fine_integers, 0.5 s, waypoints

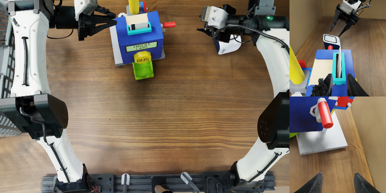R 492 -152 219, 44 70 -56, 88 -19 45, 38. L 440 126 327, 15 -95 -29, -99 -15 -2, 16. Camera 44 41 903, 29 0 -96, -2 -100 0
49233,-15208,21856,-18337,-18560,-13456,3823,44001,12562,32738,15391,-13435,11638,1624

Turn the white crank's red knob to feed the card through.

49140,-10404,22856,-13966,-21065,-15081,3819,43984,12541,32794,15280,-13359,11745,1736
